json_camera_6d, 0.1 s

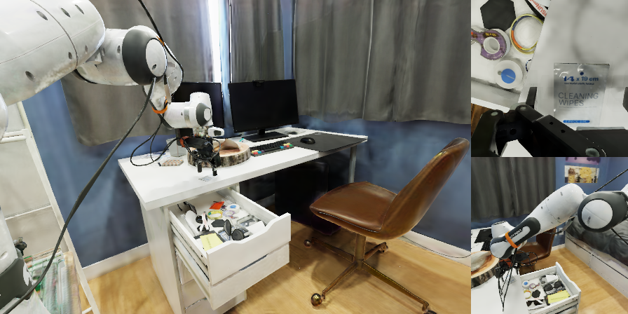R -125 76 1018, 5 97 26, -79 -11 60, 83. Camera 369, -6 -96 -28
{"arm": {"position": [-0.125, 0.076, 1.018], "rotation": [-0.605, 0.236, -0.760, -0.794, -0.114, 0.597], "gripper": 0.083}}

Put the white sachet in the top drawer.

{"arm": {"position": [-0.117, 0.086, 1.033], "rotation": [-0.600, 0.255, -0.759, -0.798, -0.119, 0.591], "gripper": 0.083}}
